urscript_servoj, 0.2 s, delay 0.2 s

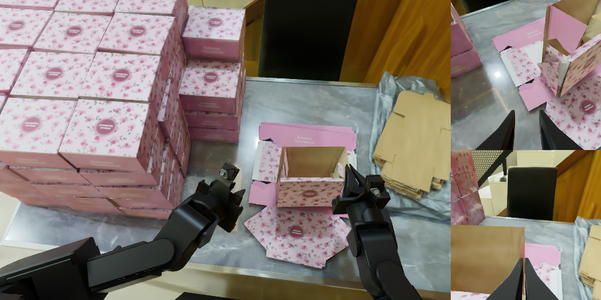R joints 0 28 28 -101 -25 -20 6, 452 -194 181, 97 18 -15, 18 -98 0, 2. L joints 21 -30 -65 114 28 37 -44, 378 46 173, 69 -39 -61, -49 -87 1, 24. Camera 132 -3 834, 46 12 -88, 14 -99 -6
servoj([-0.0076, 0.4800, 0.4872, -1.7544, -0.4408, -0.3404, 0.1005]) # right
rq_move(250) # right
servoj([0.3646, -0.5154, -1.1261, 1.9928, 0.4879, 0.6491, -0.7692]) # left
rq_move(194) # left

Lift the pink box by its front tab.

servoj([-0.2486, 0.5007, 0.4875, -1.6904, -0.5268, -0.1791, 0.1975]) # right
rq_move(255) # right
rq_move(191) # left
